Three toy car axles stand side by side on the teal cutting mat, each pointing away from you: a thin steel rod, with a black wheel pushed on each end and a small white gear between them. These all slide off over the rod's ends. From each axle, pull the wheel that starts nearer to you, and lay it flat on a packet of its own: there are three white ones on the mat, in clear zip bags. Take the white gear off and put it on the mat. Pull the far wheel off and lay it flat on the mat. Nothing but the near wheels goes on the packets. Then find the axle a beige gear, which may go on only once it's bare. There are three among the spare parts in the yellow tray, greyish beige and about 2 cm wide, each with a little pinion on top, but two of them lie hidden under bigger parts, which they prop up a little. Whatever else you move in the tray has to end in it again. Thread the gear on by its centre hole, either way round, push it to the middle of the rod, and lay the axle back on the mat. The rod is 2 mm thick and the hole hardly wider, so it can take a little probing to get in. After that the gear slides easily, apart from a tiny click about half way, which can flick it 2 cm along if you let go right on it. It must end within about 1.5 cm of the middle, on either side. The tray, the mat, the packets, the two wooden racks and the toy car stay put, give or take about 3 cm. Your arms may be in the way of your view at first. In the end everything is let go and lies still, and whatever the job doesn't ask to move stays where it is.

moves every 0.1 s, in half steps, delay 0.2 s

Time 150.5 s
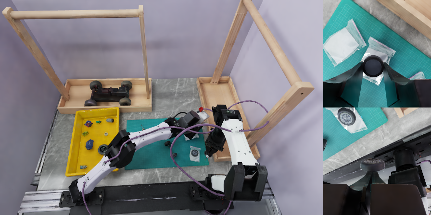C556 R557711331491598484586500448001 L548732371555571543561500421034

L488546497494494506490
L488546497494496506490
L490540497496496504490
L490534497496496504490
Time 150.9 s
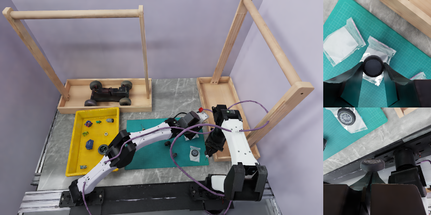C556 R557711331491598484586500449001 L548734371555572543562500421034

L488534497496496504490
L486536495496496506490
L486536495494496506490
L486532495494496506490
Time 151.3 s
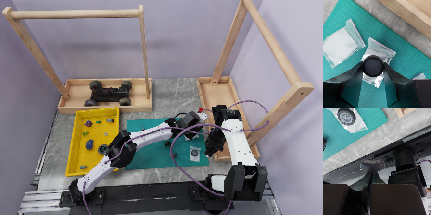C556 R557711331491598484586500449001 L549734371555571543562500421034

L490522497496496504518
L492514498498496502518
L496506500500498502515
hold
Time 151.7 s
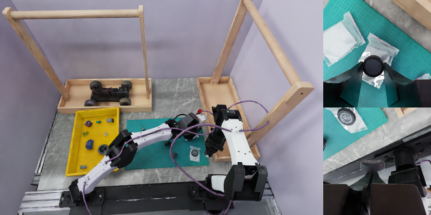C556 R557711331491598484586500449001 L547738371553574542563499422049

L502492502
L504492502
L504492502
L502492502
L502492502
L504492500
L504492502
L502494502
L502494500
hold
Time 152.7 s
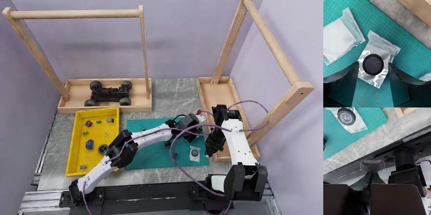C556 R557711331491598484586500449001 L547739371553574542563499422050

hold
L500486500
L500472500
L492446496502500500500
L482426491504498500500
L477436487
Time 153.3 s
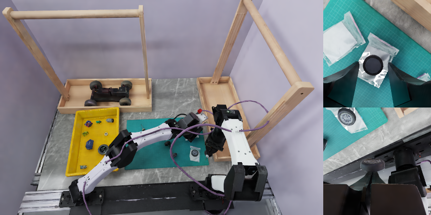C556 R557711331491598485586500449001 L548736371554573542563499422050

L459418478512498497500
L441412469518496491500
L428412460525496489500
L461416480525498485500
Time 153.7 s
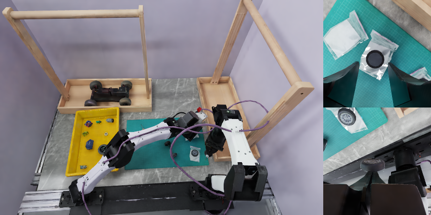C556 R557711331491598485586500449001 L541732368551575543564501423050

R487504511 L471414483531498480500
R475506523 L465422478531498482500
R469510528 L445440469529498487500
R456516544 L451430474531498486491
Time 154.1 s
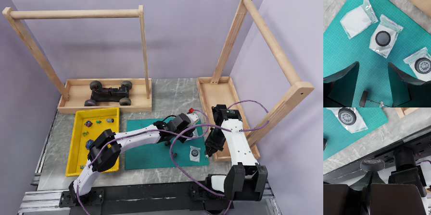C556 R556711332491598484587500450001 L532724364553568551566505425050

R443520555502508500500 L459422480531496482491
R435520565504508500500 L457428480531496484493
R430522571504510502500 L457436478527496485500
R430522573504512502500 L457442480527496487500
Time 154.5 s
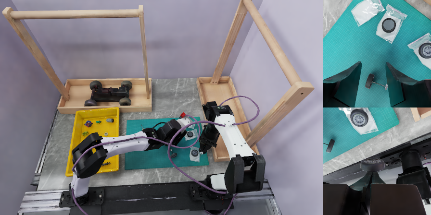C556 R548713338493598483588498453001 L524718359555560558567510427042

R430522571504512502500 L459446480525498487500
R428522570502510502500 L461452480523498489500
R426522568502510502500 L461454480523498489500
R429522566502510502500 L463456480520498491500
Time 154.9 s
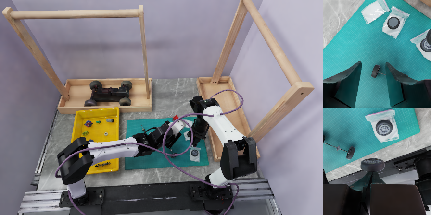C556 R538716348494598484588498453001 L517712356556552564569514429042

R429522564502510504500 L461460480520496491500
R429522562502510504500 L459460482520496491500
R429522560500510504500 L457464482520496491500
R431522559500508502500 L470480496518498491500
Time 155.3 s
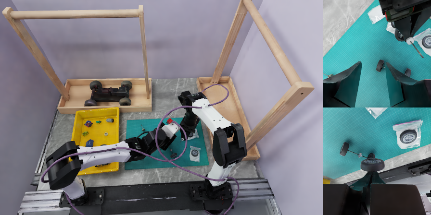C556 R528719358494599485588498452001 L512708353557546568570517430042

R435522551498508502500 L484492509516498493500
R446518543498508502500 L495504516512498495500
R456516534498508502500 L495512514510498497500
R467514524496508502500 L493520516508498498500
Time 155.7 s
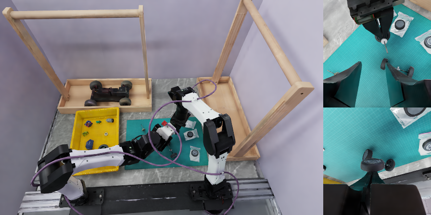C556 R518722367493599486587499452001 L510705353559539571571518432042

R479510511496506502500 L491528518506498500500
R490508501494506502500 L493528520
R496506494494504500500 L497526518
R496506494494504500500 L499524514
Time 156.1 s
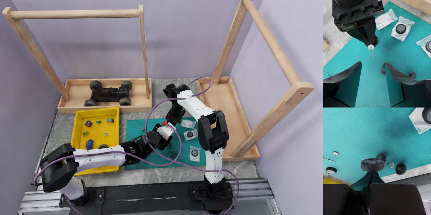C556 R514723371493599487587500451001 L511706355559537572571519432042

R498506494494504500500 L499522512
R498508494494504500500 L501518512
R498508492494504500500 L501514510
R498504494 L502510506
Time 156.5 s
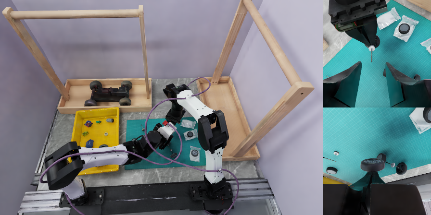C556 R514723371493599486587500450001 L511710358557537573572520433042

R500502496 L502504502
hold
hold
hold
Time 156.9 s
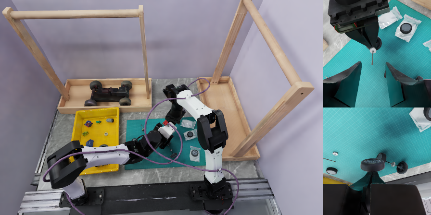C556 R514723370492599485586499449001 L511711358557537573572520434042

hold
L498506500
L496510498
L496510498
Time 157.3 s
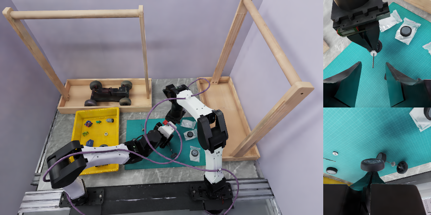C556 R514723370492599485586499449001 L512710359558535574572520434042

L496508498
L498504498
hold
hold
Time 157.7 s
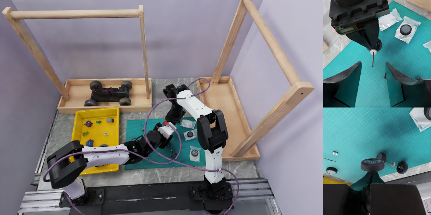C556 R514723370492599485586499449001 L511711359558535573572520433042

L504506506
L509510512
L515518521
L519514527
L523500525
L527484525504500492500
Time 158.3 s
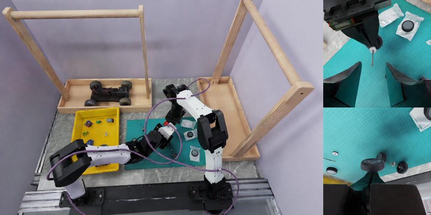C556 R514723370492599485586499449001 L511717360556539573571522433042

L531470524506500490500
L533468524507500488500
L529472523506500490500
L527476523506500490500
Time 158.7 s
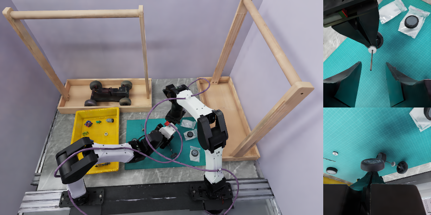C556 R514723370492599485586499449001 L512720362556540573571522433042

L523474521506500492500
L523472519506500492500
L525470519506502490500
L525468517504502490500
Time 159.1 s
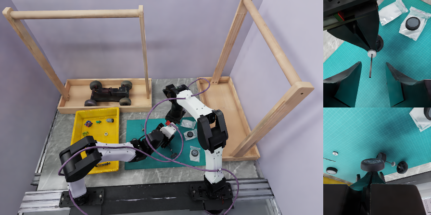C556 R514723370492599485586499449001 L513721364556540573571522433042

L523468515504500490500
L521466513504500492500
L521466513504500492500
L519468511504500492500
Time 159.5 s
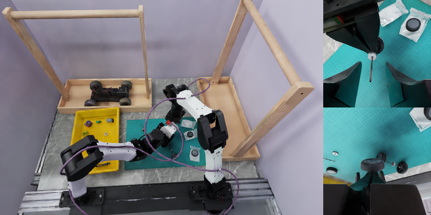C556 R514723370492599485586499449001 L513721364556539573571522433042

L517470511504500492500
L514476509504500494500
L508486504
L504492502500500498460
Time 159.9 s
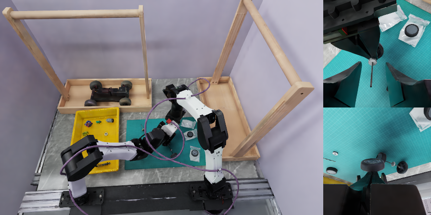C556 R514723370492599485586499449001 L515718366557536573572521433042

L502496500500500500460
L502498500500500500472
L502498500500500500489
L502498500500500500489
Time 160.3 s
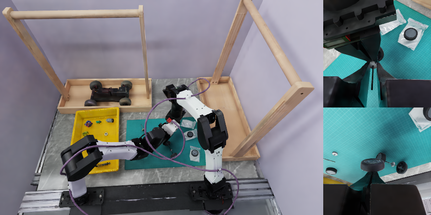C556 R514723370493599485586499449001 L516717366558536573572521434011

L502498500500500500489
hold
hold
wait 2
L498494494
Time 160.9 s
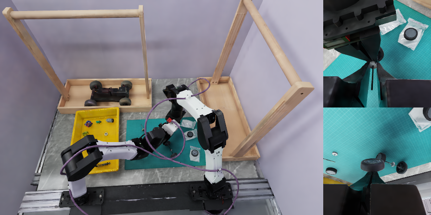C556 R514723370493599485586499449001 L516718366557536573572521434011

L495488490
L489480481
L483472471
L478464463
L472456459
L470454456
L470456456
L470456458
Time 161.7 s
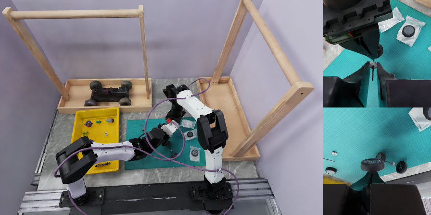C556 R514723370492598484586498449001 L514714362558538572570522432011

R498500504 L470458458
R498500504 L468460458
R498500504 L468464456
R498500504 L456482456492496504490
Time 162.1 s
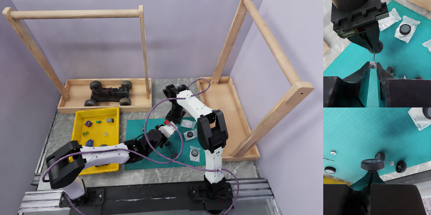C556 R514723369492598484586498449001 L512707357559536573570522432011

L442514455481494515490
R508498502506494498499 L434554465467494526490
R518496505510488497499 L433580471456494534490
R536492508520474495499 L437590477448496537490
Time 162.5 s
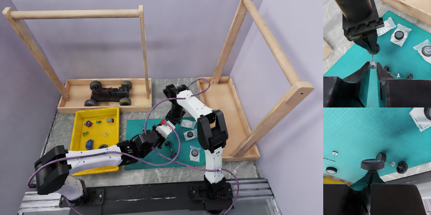C556 R514724370492598485586499449001 L509700353560536572571519432011

R551484515530464492499 L441586483446496535490
R563472523539454490499 L443588483444498535490
R567460531547450490499 L441598475442500539490
R564458537548450492499 L439600469440500539490
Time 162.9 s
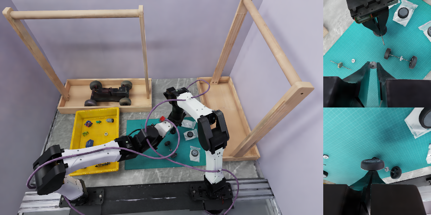C556 R518727368497599488591498459001 L503707353553557563569514429011

R564464537549448490499 L440596467440500539490
R552468535548448494499 L438590465440500537490
R540470534550448497499 L436588465440500537490
R526472533550448503499 L440586463444500533490
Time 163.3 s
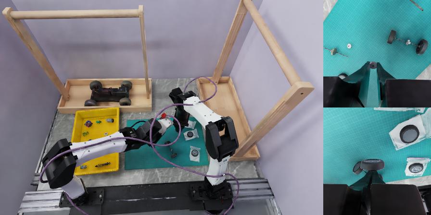C556 R526724369500600504598501480001 L498719353542577547568508427011

R514470535552448505499 L444586463450500532490
R504470536552448509499 L452578462461500524490
R494470534551448513499 L462570464471502519490
R488468531549448517499 L469554470479502513490
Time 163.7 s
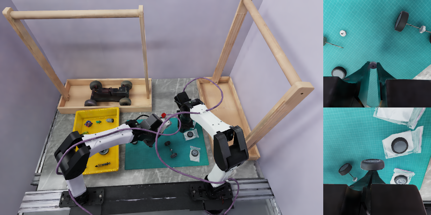C556 R529724368496598518600504501001 L493728353533589532568501427011

R482466531549448518499 L473548475485502511490
R480464531551446519499 L473548477488500509490
R478464531551446521499 L473546479490500509490
R476464531551446521499 L473544479492500510490
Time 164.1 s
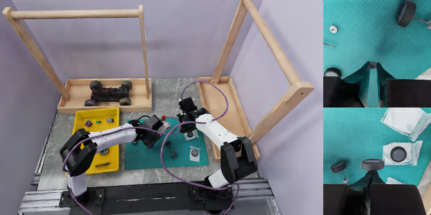C556 R530725367484593532596508526001 L492734351530592526568499427011

R474460533553446521499 L469546476492500510490
R472460531553444521499 L469542476490500509490
R473458529553444521499 L467538476490500509490
R473454527555444521499 L469534476490500509490
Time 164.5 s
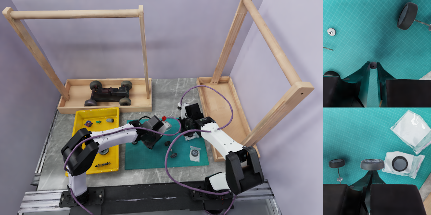C556 R529725366470587540589510544001 L493735351530592526568498427011

R471454527555444521499 L469532476492500510490
R471452523555442521499 L469532474490500509490
R471450523557442521499 L469534474489500511490
R471450521557442523499 L473528477492500510515
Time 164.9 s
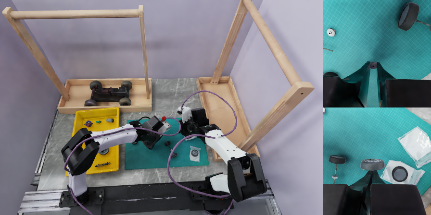C556 R528726366455578544577509564001 L493736351530592526568498427011

R469450518557440523499 L481516485494500508515
R469450514559440523499 L487508489496500506513
R469450512559440521499 L492502496
R473456511547454516499 L494502496
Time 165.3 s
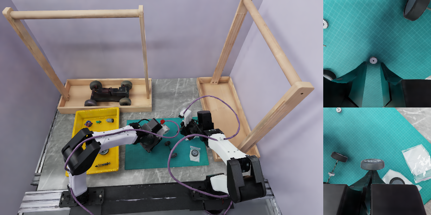C556 R527725366437564543558503581001 L490740349527593523568498427025

R477460511535466512499 L496500498
R481464511528478509500
R488470509522484507500
R489474511518488505500
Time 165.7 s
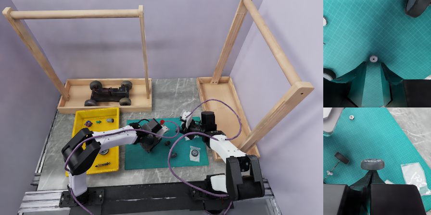C556 R525722365427555540545495589001 L489740348526594522568498427025

R492478510516490505500
R494480508514492505499
R496484508510496503499 L502498502
R498490504 L502498502
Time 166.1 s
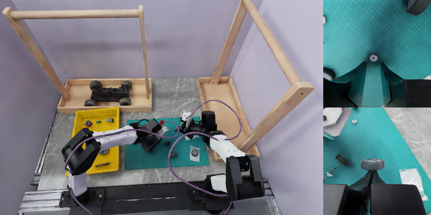C556 R524720366424552540541491591001 L489740348526594522568498427025

R500496502 L502498502
L502498502
L502498502
L502498502
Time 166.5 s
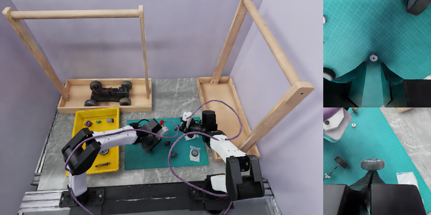C556 R523719367423550541540488591001 L489740348526594522568498427025

L502498502
L502498502
hold
L502498502
L502498502
L502498502
hold
L502498502
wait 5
L502486502
L502474502
L502450504
L502426504500500496500
L505408516497502484540
L505400526493504472540
L506408536488506459528
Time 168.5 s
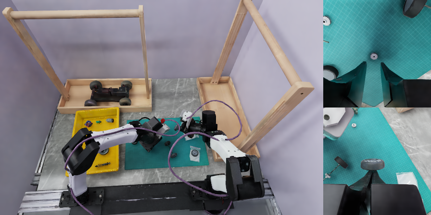C556 R523719367423550540540488591001 L490735349527594522568498427036

L510422539486508453500
R494496504 L518434533482512451500
R490494505 L528436531485516447500
R480490509 L538430536487516441500
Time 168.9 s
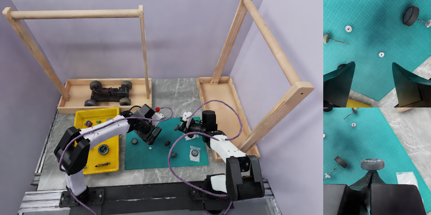C556 R523720367424550541541488591001 L488726357540590518568484428065

R469484512 L540434538487518439500
R461480518 L540438540487516439500
R459474526 L540442542487518439500
R460476530 L540442540485518439500
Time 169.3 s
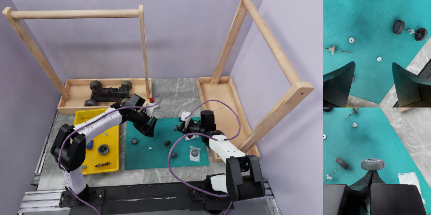C556 R521719366424552540540489591001 L490717365563577511559462429065

R460478530 L540438540487518439500
R461478528 L538434542487518439500
R458478530 L536432540487516437500
R469480526 L546436536485516437500
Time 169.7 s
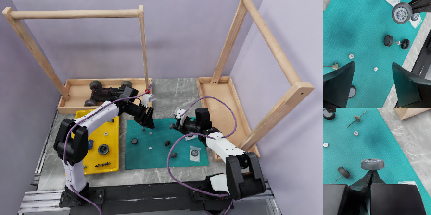C556 R516717368424552540540489591001 L492713372578562505547446430065

R479486523 L551444527485516441500
R489488519 L547452516488514451500
R491490518 L546462502494512464500
R489490515 L540468494497510474500
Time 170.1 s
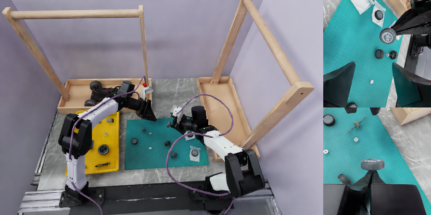C556 R513716370425552540541489591001 L497708380592540498529432433065

R489490515 L537478488497510482500
R489490513 L533494482495510486500
R494492510 L533504478493510490500
R496494504 L531508476492508492500
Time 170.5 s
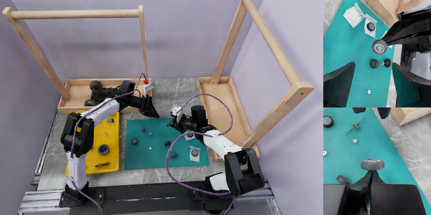C556 R512716371424551541541489590001 L500704382595532499522430432065

L529512475492508492500
L525514475492508494500
L519514477492506496500
L513512479492506496500
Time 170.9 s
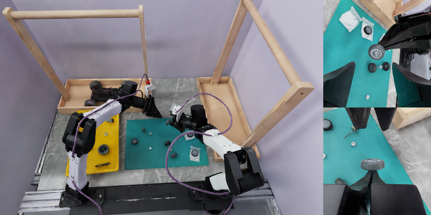C556 R512715372424550541541488590001 L504704381596529498520430431065

L509512478492506496500
L509510480492506498500
L509510480492506498500
L507508480492506498500
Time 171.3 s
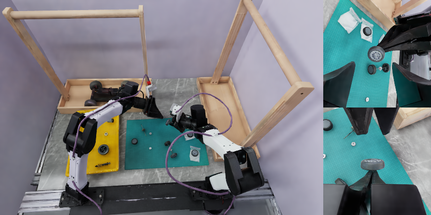C556 R512715372424550541541488590001 L505705381596529498519430431065

L505506484494506498500
L503504490
hold
hold
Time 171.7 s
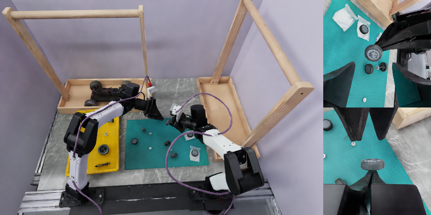C556 R512715372424550541541488590001 L506706379596528494517427433065

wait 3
L506504498
L514510495
L522516491
L529522489
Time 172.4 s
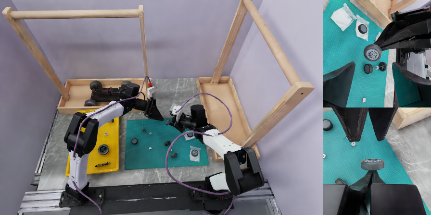C556 R512715372424550541541488590001 L506706378596527493516427433065

L524522495
L520518501
L516516507502494502500
L514514509502492502500
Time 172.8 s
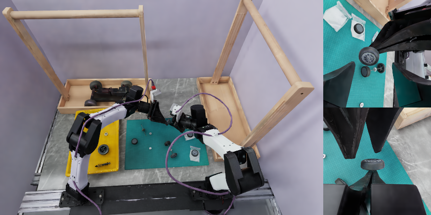C556 R512715372424550541541488590001 L510708375596526490513426434065

L516516509502492502500
L516516507502492502500
L514516509502492504500
L514514509502492504500
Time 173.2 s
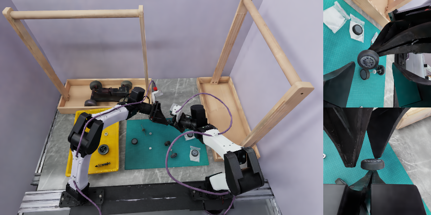C556 R512715372424550541541488590001 L512709374596525490513426434065

L507512510502492504500
L505510512502492504500
L501508514504492504500
L501508514504492504500
